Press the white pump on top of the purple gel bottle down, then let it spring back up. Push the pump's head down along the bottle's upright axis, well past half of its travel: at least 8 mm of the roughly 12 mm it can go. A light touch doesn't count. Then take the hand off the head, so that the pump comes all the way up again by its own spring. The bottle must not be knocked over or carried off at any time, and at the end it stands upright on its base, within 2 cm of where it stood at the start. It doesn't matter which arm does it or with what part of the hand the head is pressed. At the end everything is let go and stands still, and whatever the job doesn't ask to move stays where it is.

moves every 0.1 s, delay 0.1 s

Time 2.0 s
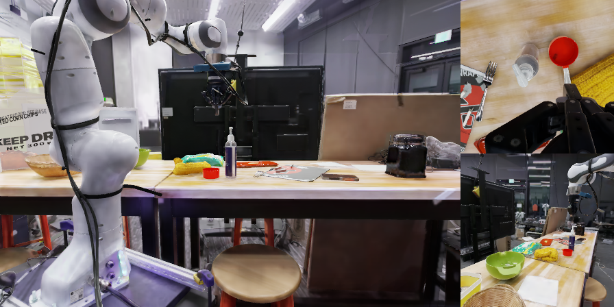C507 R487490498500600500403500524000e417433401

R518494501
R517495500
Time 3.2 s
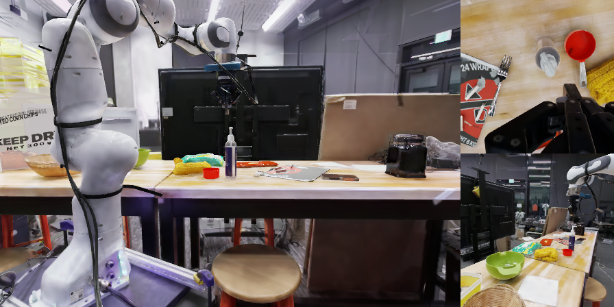C507 R496489500501600500403501523000e421433406

R502496499
R501498500
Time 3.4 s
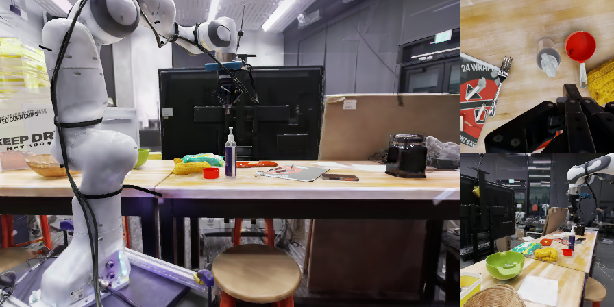C507 R496489499501600500403501523000e421434406

hold
hold
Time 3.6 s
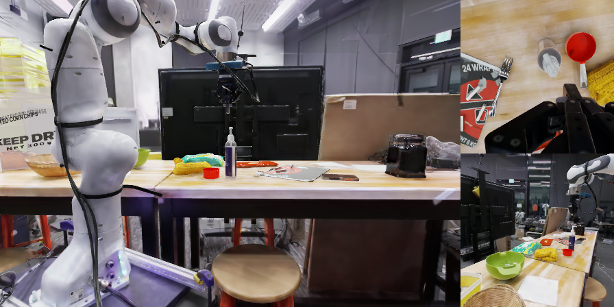C507 R497488499501600499403501522000e421434407

hold
hold
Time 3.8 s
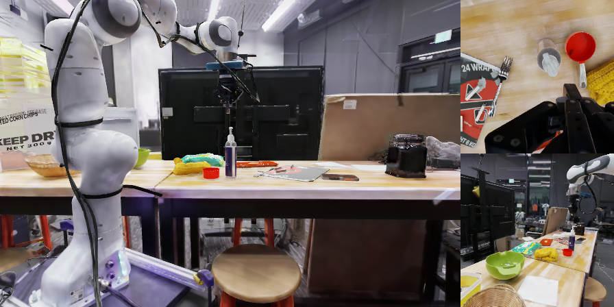C507 R497488499500600499402500522000e422434407

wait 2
R505511496
R511522492
R511534493
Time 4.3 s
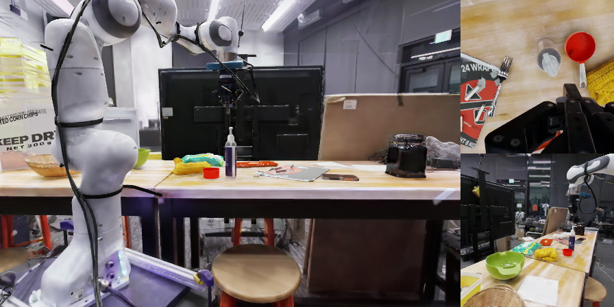C507 R497489499500600499403500522000e422434408

R509541496
R505533499
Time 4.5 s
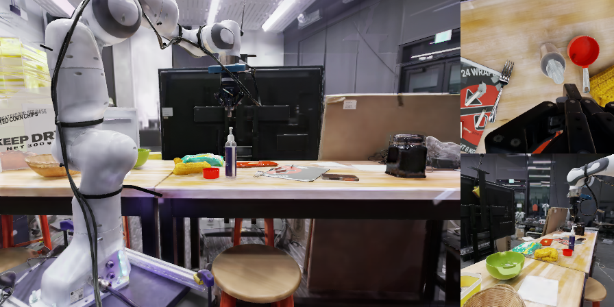C507 R499493497499600498403499522000e422434408

R501530500
R500526500503500498500
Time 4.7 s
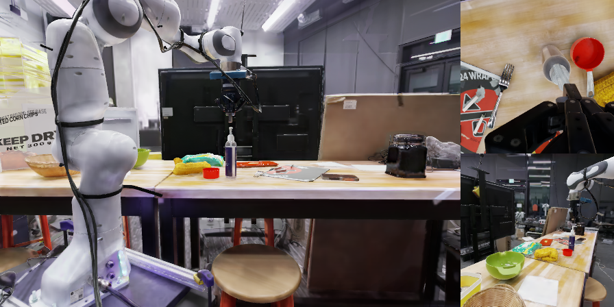C507 R499498497498600497403499522000e422434408

R500524499503500498500
R499519499503500498500
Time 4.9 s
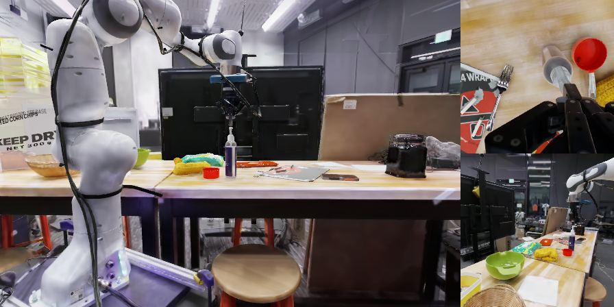C507 R500502497498600497403499522000e422434408

R499516498503500498500
R498518496
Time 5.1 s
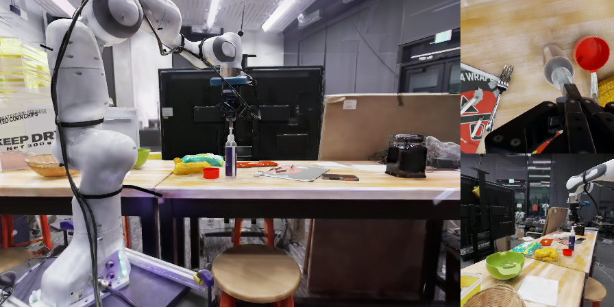C507 R500503498499600498403499522000e422434408

R497522496
R497524495
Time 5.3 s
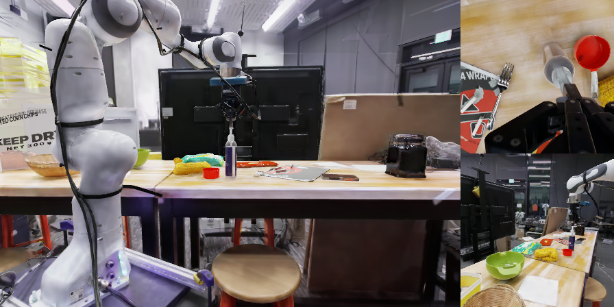C507 R500503498499600499403500522000e422434407

R497526495
R497527495
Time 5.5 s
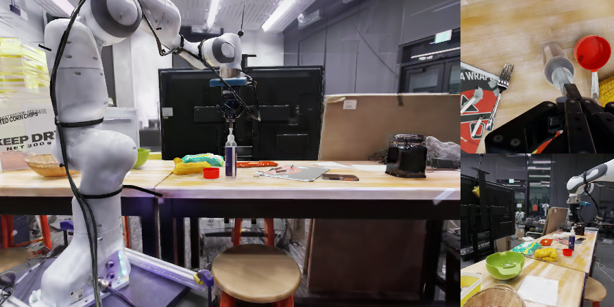C507 R500504498500600499403500522000e422434407

R497524495
R497522495
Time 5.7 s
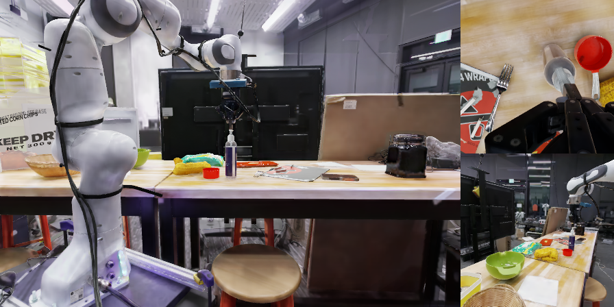C507 R500505498500600499403500522000e422434407

R497519496
R497519496
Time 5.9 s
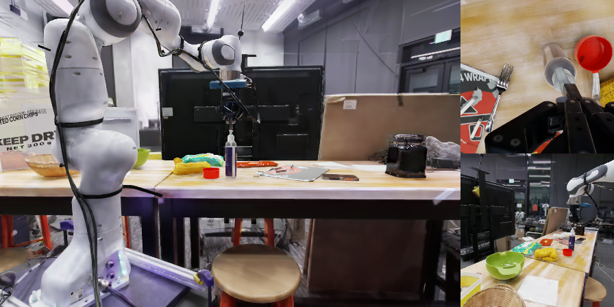C507 R500505498500600499403500523000e422434407

R497519496
R497519496
R497519496
R497519496
R497519496
R498507497
R499494498
R499481499
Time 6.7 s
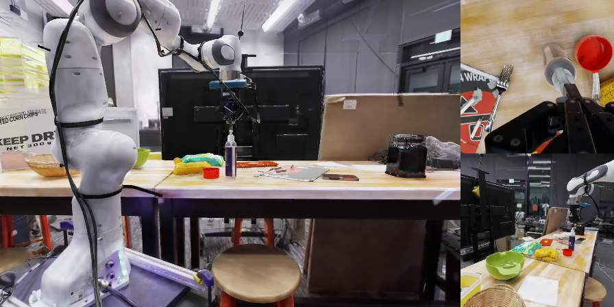C507 R500505498500600500403500523000e421434407

R499471498
R499463498500500500540
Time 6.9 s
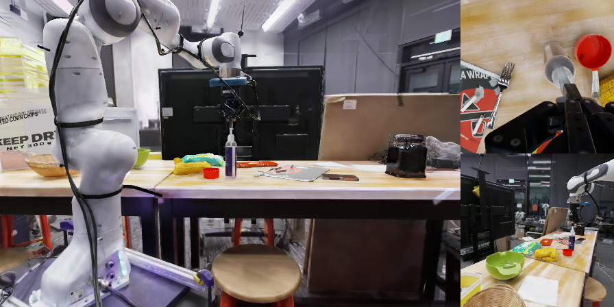C507 R500502498500600500403500523000e421434406

R499457499500500500540
R499456499500500500540
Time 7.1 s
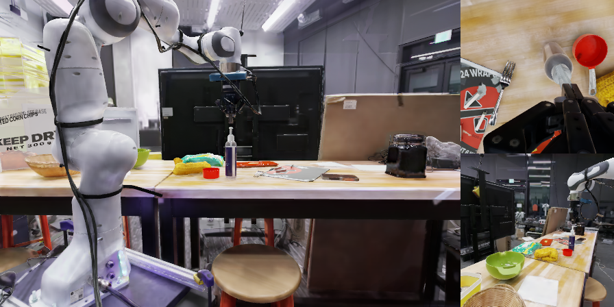C507 R500497497500600500403500523008e421434406

R499458500500500500540
R500472502500500500540
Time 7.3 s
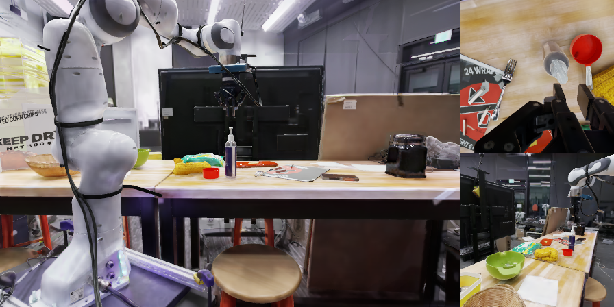C507 R500490497500600500403500523027e421434406

R501486503500500500540
R501497503499500500540
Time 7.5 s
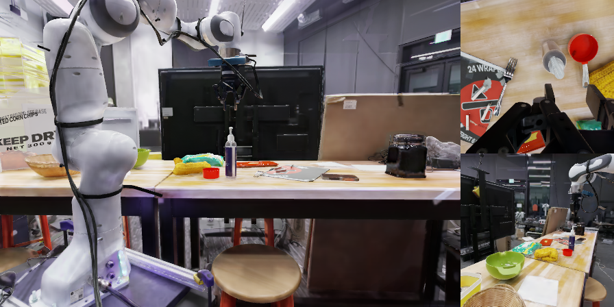C507 R499485497500600501403500523045e422434407

R501502503499500500539
R501502502499500500529
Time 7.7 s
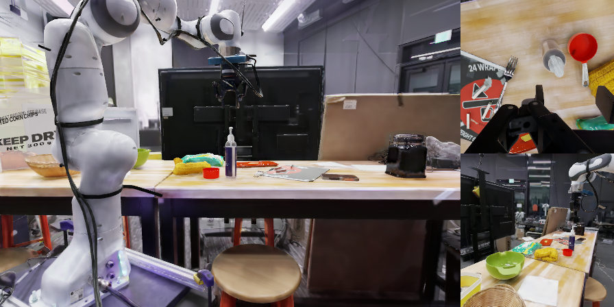C507 R499484497500600501403500523064e422434407

R501501502500500500520
R500500501500500500510
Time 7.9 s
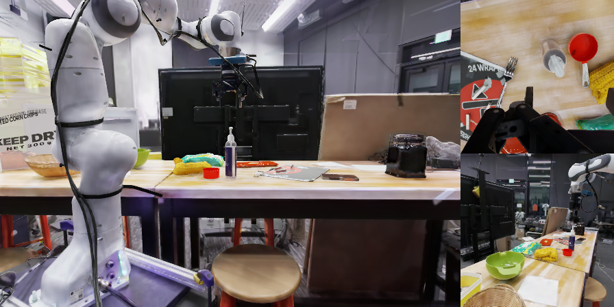C507 R500485497500600500403500523082e422434408

hold
hold
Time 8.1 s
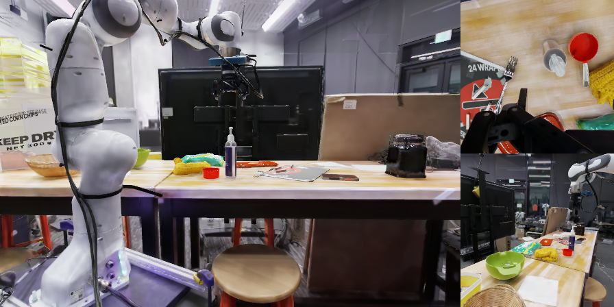C507 R500485497500600500403500523089e422434408

hold
hold
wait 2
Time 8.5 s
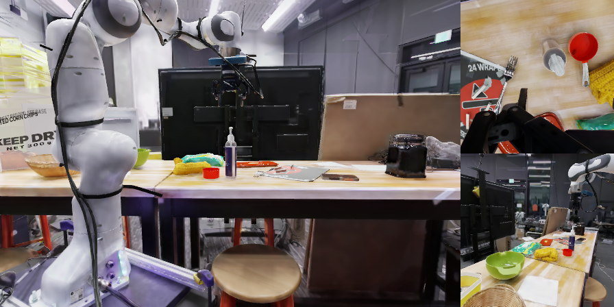C507 R500485497500600500403500523088e422434408

hold
hold
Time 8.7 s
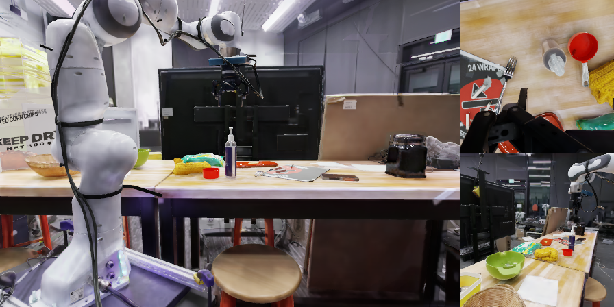C507 R500485497500600500403500523088e422434408

hold
hold
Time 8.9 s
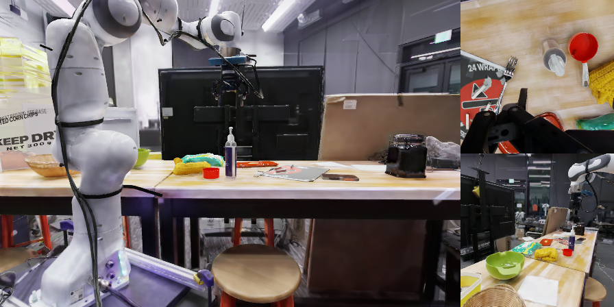C507 R500485497500600500403500523088e422434408

hold
hold
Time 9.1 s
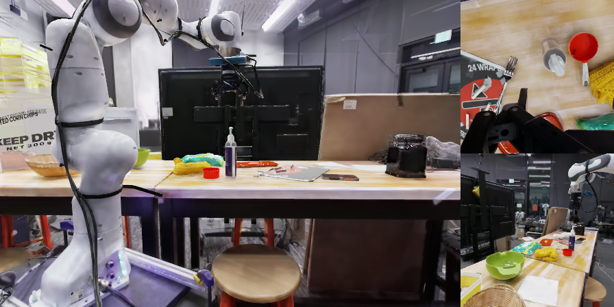C507 R500485497500600500403500523088e422434408

hold
hold
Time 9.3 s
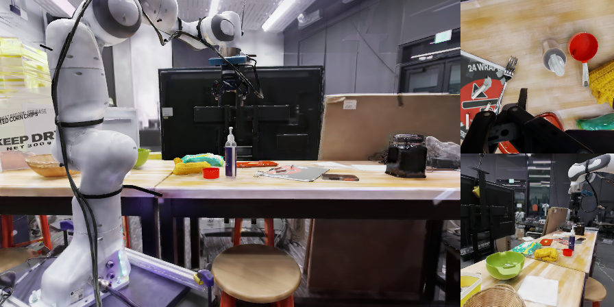C507 R500485497500600500403500523088e422434408

done
